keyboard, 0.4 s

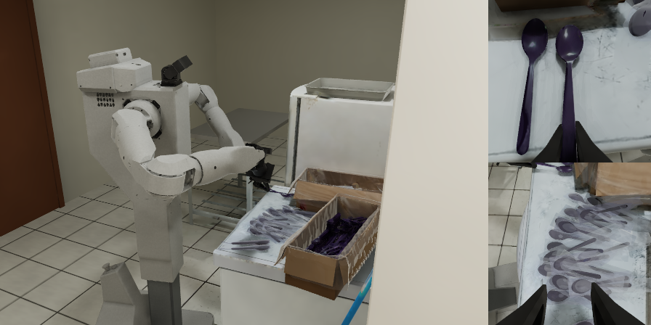R 84 670 1624, 25 74 63, 92 2 -39, 37. L 121 887 2025, 65 67 -35, -48 0 -88, 10. Base. Head 6 55. Camera 917, 0 34 94, 100 0 0

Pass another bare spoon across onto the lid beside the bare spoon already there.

R> a2 r3 s7 L> d8 f9 s5 z13
